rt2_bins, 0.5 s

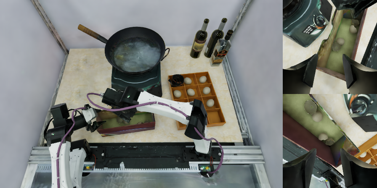R 176 58 172, 35 17 -92, 81 -55 20, 53. L 154 202 176, 50 -79 -35, -87 -46 -19, 57. Camera -154 -25 959, 48 3 -88, 0 -100 -4

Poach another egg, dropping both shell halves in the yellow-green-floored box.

0 128 108 138 128 132 125 101 135 135 150 128 125 126 86
